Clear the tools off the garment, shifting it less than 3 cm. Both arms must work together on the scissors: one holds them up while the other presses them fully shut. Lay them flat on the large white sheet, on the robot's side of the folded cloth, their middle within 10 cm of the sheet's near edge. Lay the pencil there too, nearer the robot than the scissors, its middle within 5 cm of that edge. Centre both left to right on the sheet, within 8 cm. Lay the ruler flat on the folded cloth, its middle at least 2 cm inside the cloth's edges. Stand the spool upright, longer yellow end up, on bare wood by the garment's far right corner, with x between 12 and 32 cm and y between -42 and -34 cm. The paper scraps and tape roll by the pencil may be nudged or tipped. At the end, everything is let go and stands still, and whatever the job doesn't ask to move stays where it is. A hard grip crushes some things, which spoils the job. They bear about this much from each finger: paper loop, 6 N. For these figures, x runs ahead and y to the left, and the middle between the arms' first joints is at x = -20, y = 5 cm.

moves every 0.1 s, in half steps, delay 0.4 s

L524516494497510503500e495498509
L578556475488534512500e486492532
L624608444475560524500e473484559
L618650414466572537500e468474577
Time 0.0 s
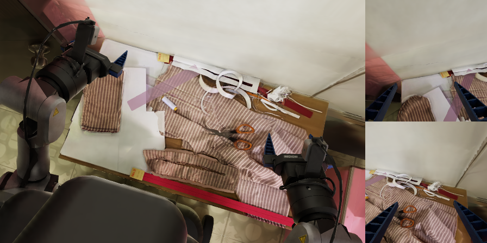C580 R568696276501560580600500499101e540681168 L450697337536559572590498457101e405692240

L566666400464568544500e468468577
L510648413468552542500e470470563
L485596445480530528500e481478541
L489538479492512512500e492490517
L499508494
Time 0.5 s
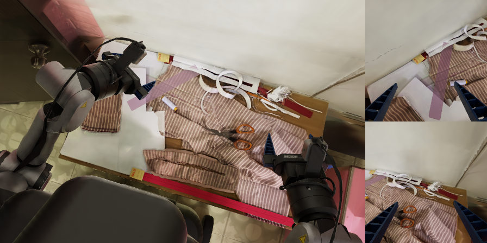C580 R568696276501560580600500499101e540681168 L471722324546579541564502423101e401688250

hold
hold
hold
R492506506497494499500e506500504
R466522521494478496500e523500518
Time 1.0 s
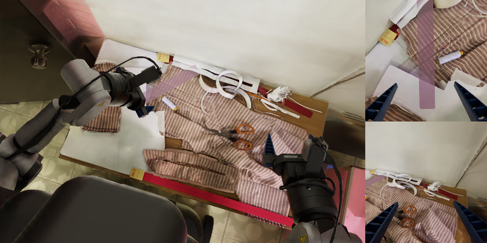C580 R568696276501560580600500499101e541681168 L470739315538590522548501412101e397685258

R433544537489456494500e544500536
R407564542483436490500e563496551
R399578533478424485500e575488563
R405586513474418481500e579480573
R427592488473418477500e578470575
R456588469472422475500e572462571
R488580453470430476500e563458566
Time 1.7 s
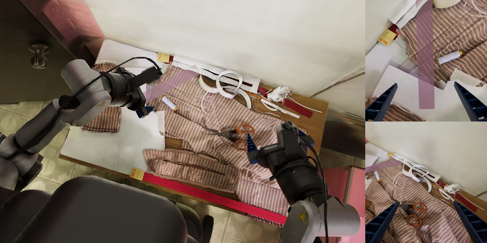C580 R553708282477568569594495535101e550680176 L470739314538590522548501412101e397685258

R514564451473442479500e552458556
R526546458480458485500e539464540
R521524473487476490500e523478523
R510508489494492496500e508490509
hold
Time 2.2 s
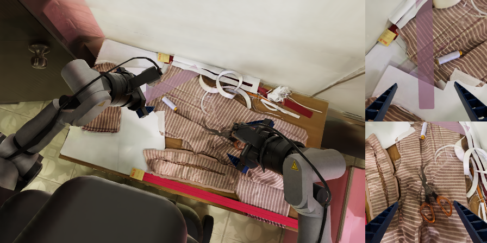C580 R541730275459588525547497588101e567673192 L471739314538590522548501412101e397685258

hold
hold
hold
R501506502501500502460 L498510501500500500460
R501514502501500502460 L498522501500500500460
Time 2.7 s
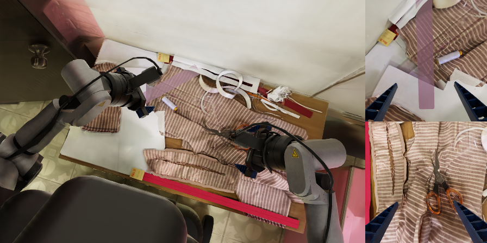C580 R544734270462592512534502594101e572668197 L471739314538590522548501412101e397685258

R497512499501500502460e516480502 L497520497498500501464
R497510499499498503460e522472501 L497518497498500501483e482488514
R505512496498498501463 L498518501500500500494e479484518
R502512499500500500479 L493520503
R499512498501500502493e514482503 L496518500
R499514498e517478504 L496516500
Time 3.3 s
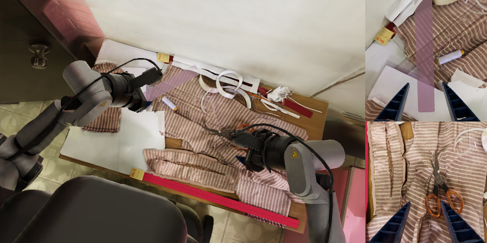C580 R544736271460591513533501594047e573667197 L471742314539590521547500412055e397685258

R505512496 L497516497
R502510499 L497516499e491492508
R500506500 L496512502e488490512
R498508501e509488507 L494506502
R498510501e509486507 L498504501
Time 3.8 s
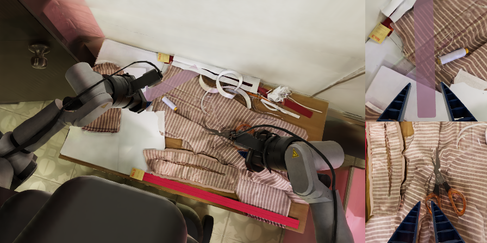C580 R544739271459590513533502595018e577663198 L471746314539590521547500412052e395683260

R503510497 L496506500
R502508499 L496506500
R500508500 L496506500
R498510501 L497506499
R498510501 L497508499
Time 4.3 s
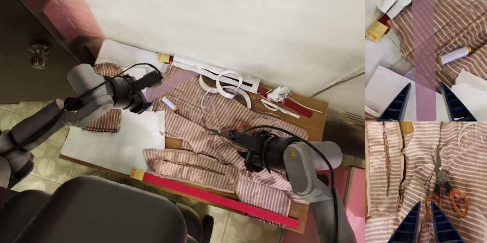C580 R544741270459590513532501595018e578661198 L471748314539590521547501412052e394682261

R500510500 L497508499e494494507
R498510501e502496506 L496508500e492492508
R500510500e503494507 L496506502
R502508499 L498504501
R500508500 L498504501
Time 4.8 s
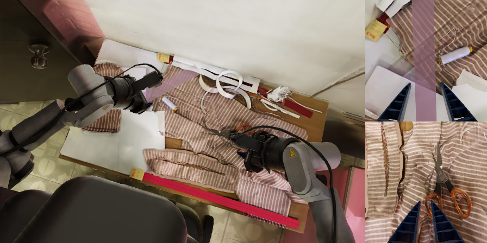C580 R545744270459590513533502595018e577662199 L471749314539590521547500412052e394682261

R498504501
hold
hold
hold
R500500500500500500482 L498500501500498500460
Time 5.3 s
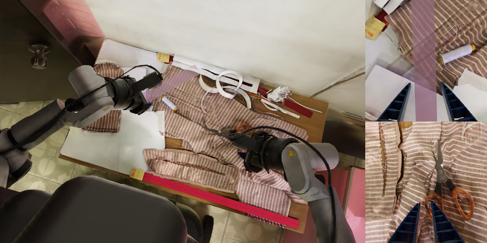C580 R545746270459590513533502594018e577661199 L470750314539590521547501412052e393681261

R500500500500500500482 L498500501500498500460
R500500500500500500494 L498500501500500500462
L498500501500500500464
L498500501500500500464
L498500501500500500464
R500488500 L498492501498500505490
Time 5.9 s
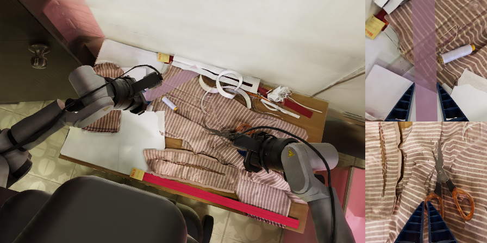C580 R544746270459590513533502595005e577662199 L470751314539590521548500412036e393681261

R500476500 L498482501495500509490
R501470502 L503476501495500509490
R501470502 L506476499495500509490
R500468500 L506476499495502509490e508478540
R501472502 L506480498494502507490e502472540
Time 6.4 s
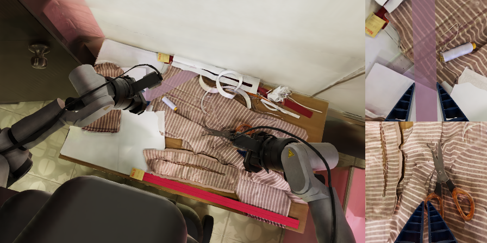C580 R544744270459590512532502595005e578661199 L469750314536591520548500412036e393681263

R503486501 L498490501
R502494499 L502496499
hold
hold
hold
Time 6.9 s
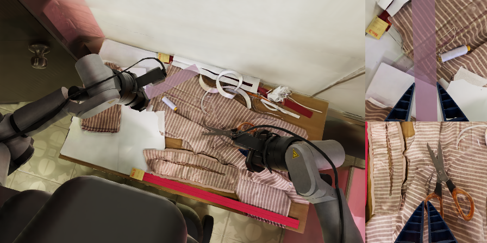C580 R544738270459590512532502595005e580658199 L470745314530594516548500412036e395677270

hold
hold
hold
R490502502499500503496e498504505
R465504504497498503496e493512514
R427506507495496504496e487520530
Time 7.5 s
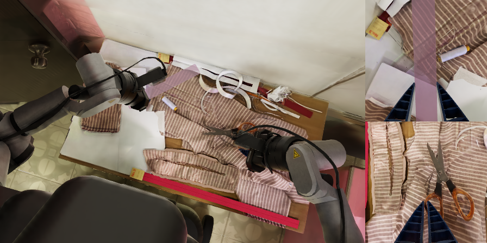C580 R545737270459590513532502595005e580658199 L470744314529594516548500412036e396677271

R393506509493492505496e480528544
R367502509493490505496e472532556
R348494507495488504496e467532564
R339488500497484503496e461530571
R337482492498482501496e455524578
R342474481502482499496e452518580
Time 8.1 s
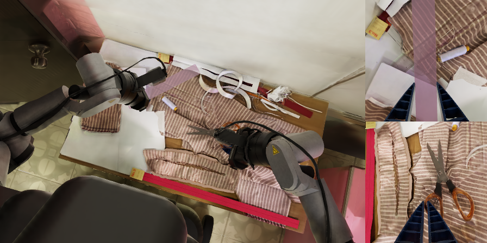C580 R528739271456589507531508595005e576662205 L470744314529594516547500412036e396677271

R354470474506482498496e450512576
R372472466506482498496e450506572
R391474464506482498496e453500564
R416478467506486498496e459498552
R440484471506490498496e468496538
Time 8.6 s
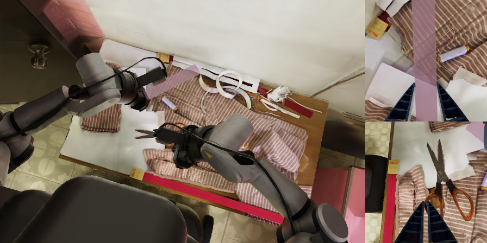C580 R489735269455589500521511597005e566668223 L470744314529594516547500412036e396677271

R466490482504492498496e482496523
R486496493e493498509
hold
hold
hold
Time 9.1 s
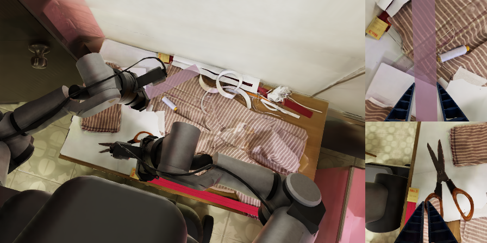C580 R467730261457590499511507599005e556669236 L470744314529594516548500412036e396677271

hold
L472496486500498500490
L447492473500496500490
L431494467
L460496478e450476495
L460490482500488500490e449470498
L446480480503480501490
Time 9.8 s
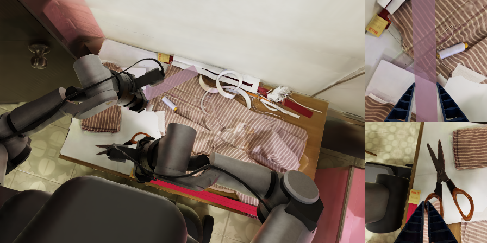C580 R466729260457590498510506599005e555669237 L467744312529594516548500412036e393676269

L458488483503488501490
L467488495503482501490
L464480498502468499490e469478494
L459482496503464501490e467474495
L460484498503466503490
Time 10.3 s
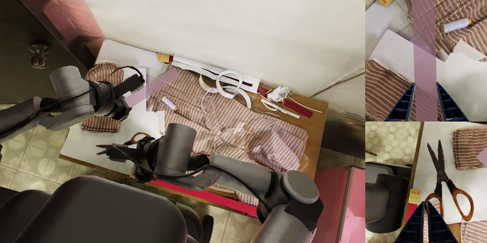C580 R466729260457590498510506599005e555669237 L455741306527594518556499417036e379671265

L463492494501464502490
L462496497502464499490
L463504496502464499490e479488487
L463510496503464501490e484490489
L466514497503466501490
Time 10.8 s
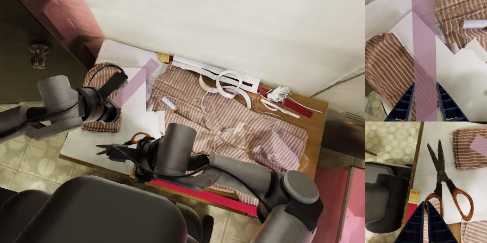C580 R466729260457590498510506599005e555669237 L446737304520595525578500438036e373668261

L469516494500466500490
L480508500501480502490
L490510502503492501490
L493516503502494499490e510522472
L491520499500494500490e510526467
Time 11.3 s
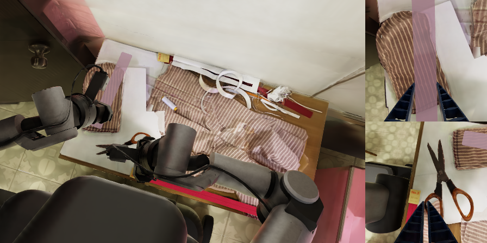C580 R466729260457590498510506599005e555669237 L437739302511594531595499468036e370669256

L490514502501492502490
L491510504503494501490
L493510503
L492512501500496500490
L494510502e510516478
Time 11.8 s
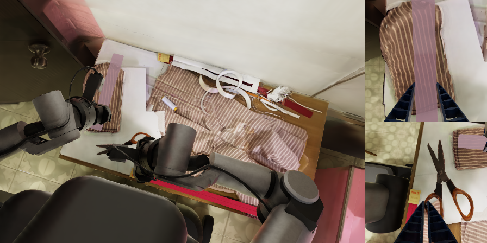C580 R466729260457590498510506599005e555669237 L435743302508595532597499476036e371673251

L496508502503496501490e511518476
L494504502
L494500502
L495500504
L497500503
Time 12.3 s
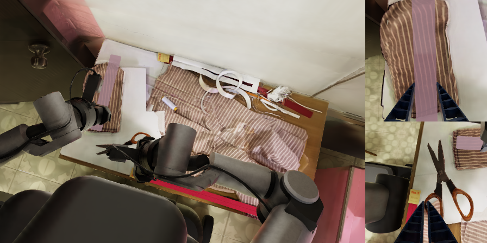C580 R466729260457590498510506599005e555669237 L434746302507594532598499480036e373675248

L497500503
L497498503
hold
hold
hold
L498500501500500500536
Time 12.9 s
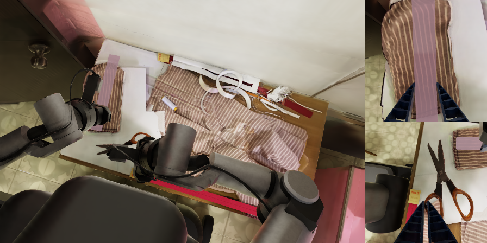C580 R466729260457590498510506599005e555669237 L433746302507594533598500481036e373676247

L498500501500500500536
L500500500500500500530
L500500500500502500510
hold
hold
hold
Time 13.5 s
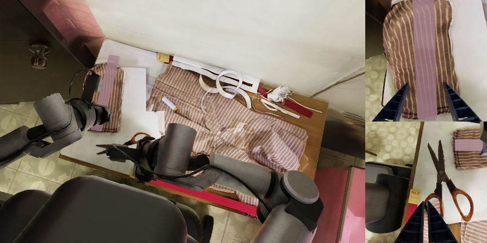C580 R466729260457590498510506599005e555669237 L433746302506594533598500481065e373676247

hold
L503454497502510495500
L504410494504520489500
L499420487508524488500
L499452477509526485500
L500476474506530484500
L498488479507530486500
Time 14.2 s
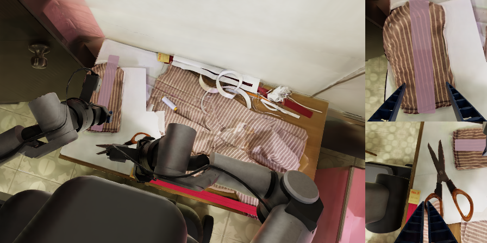C580 R466729260457590498510506599005e555669237 L434740301511594533597497475071e370673246

L498492479507530486500
L498492475506530484500
L495494474506530484500
L494496472507530486500
L494496472507530486500
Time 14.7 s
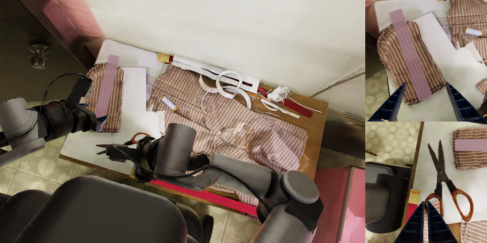C580 R466729260457590498510506599005e555669237 L435729297534588535585487449071e357658241

L495496469507530486500
L493498468507530486500
L495498469506530484500
L496498471508526494500
L489500490504516494500
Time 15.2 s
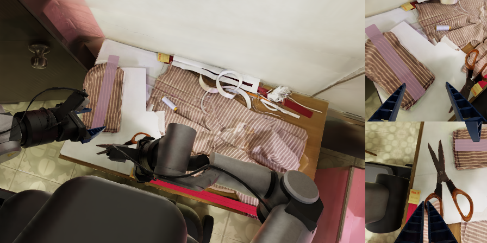C580 R466729260457590498510506599005e555669237 L436726290557578528563481425071e350639241

L498496486503522486500e486560423
L498494479505532481500e480598378
L499476472504536470500e484602367
L494466470509540466500e496586389
L497462473513540464500e506574419
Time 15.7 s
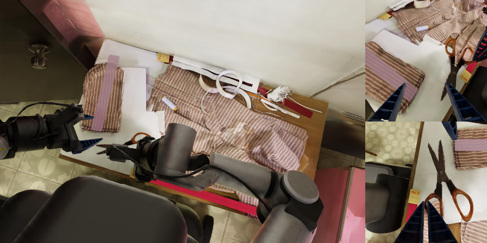C580 R466729260457590498510506599005e555669237 L437726283568571519543482411071e351625252

L498472479511536469500e512562458
L501490487508528479500
L508502483508528483500
L513508479506526484500
L518520486502514490500
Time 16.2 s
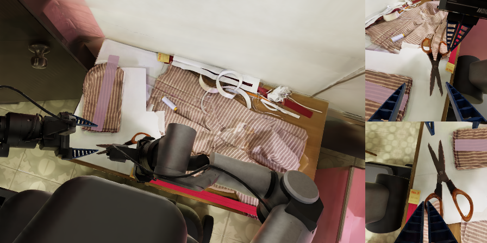C580 R466729260457590498510506599005e555669237 L437723275582557498509483402071e350643236

L519528494
L517532493
L514526496
L510520498
L508518499
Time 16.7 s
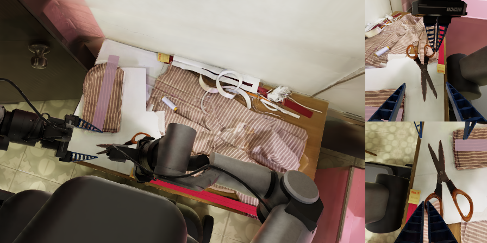C580 R466729260457590498510506599005e555669237 L440725271587547484488489401071e354654236

L506516498
L506514498
L504512498
L504512498
L504514500
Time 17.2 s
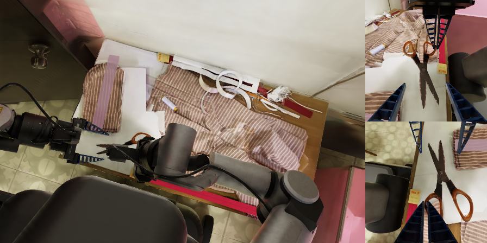C580 R466729260457590498510506599005e555669237 L443731270587547484488488401071e356658236

L504510500
L502504499
hold
hold
hold
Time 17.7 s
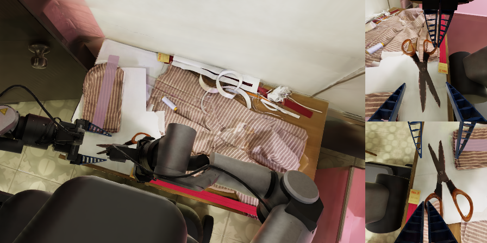C580 R466729260457590498510506599005e555669237 L444733270587547484488488401071e357660236

hold
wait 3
L502504504497502499460
L503506507493502499460
L503502507495502498460
L503498503499500498461
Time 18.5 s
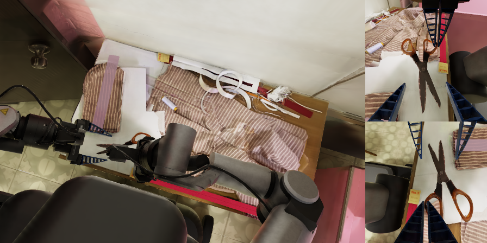C580 R466729260457590498510506599005e555669237 L444733270587547484488489401071e357660236

L503496501499500498474
L502496499499500498487
L502496499499500498487
L502496499499500498487
hold
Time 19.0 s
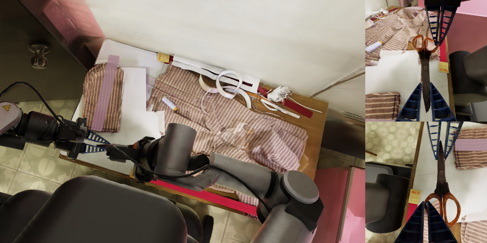C580 R466729260457590498510506599005e555669237 L444735271586547481486486402014e359662238

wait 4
L502498499500500500527
L502498499500500500527
L500502500500500500520
L496506502
L496504502
hold
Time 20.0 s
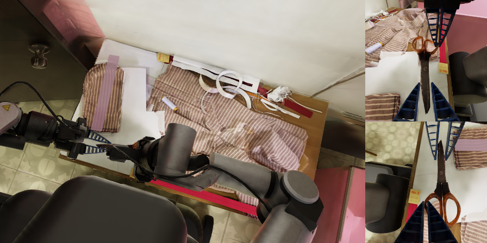C580 R466729260457590498510506599005e555669237 L445734270587546481486486402027e359662238

hold
L465478509
L433456516
L418446522
L419446520
L417446519
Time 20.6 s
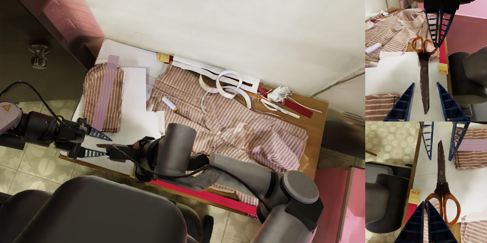C580 R466729260457590499510506599005e555669237 L443733270587545481486486402038e358661238

L418446518
L419446520
L419446520
L417446520
L419446520
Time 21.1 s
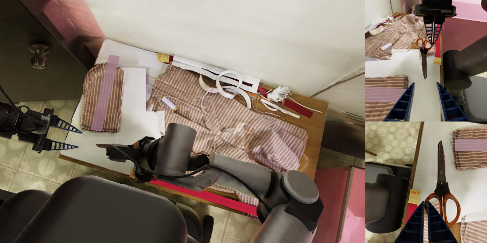C580 R466729260457590499510506599005e555669237 L424719275587545481485486402038e352648238

L419446520e492446521
L419446520e497424543
L450470511
L484494503
hold
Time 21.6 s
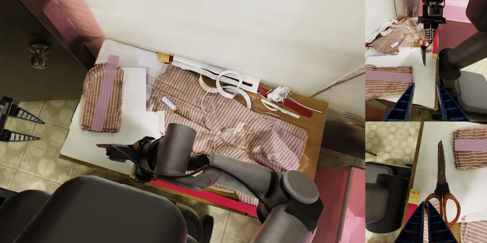C580 R466729260457590499510506599005e555669237 L403705279587545481485487402038e349637239

hold
hold
R490504502
R478510505496500502496
R473512503494500502496
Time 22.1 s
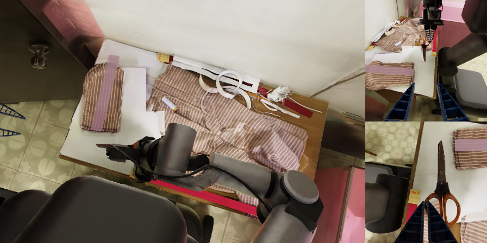C580 R466729260457590499510506599005e555669237 L395700281587546481486486402038e348629244

R477512503e487488525
R477512501496500502496e486484528
R478512505496500500496
R474512505
R476510504496500500496
R477512501
